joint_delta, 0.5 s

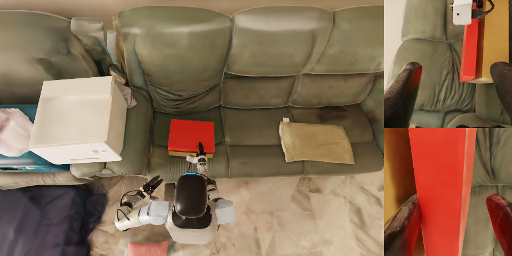R joints -39 10 4 44 -84 12 -3, 354 -44 588, 87 11 -48, 48 -6 87, 61. L joints 10 63 -21 17 67 -34 66, 144 187 677, 70 -71 -8, -18 -7 -98, 69. Camera 69 10 1797, 33 0 -95, 3 -100 1

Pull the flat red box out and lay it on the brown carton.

R753437562119481442661501 L500500500500500500500501
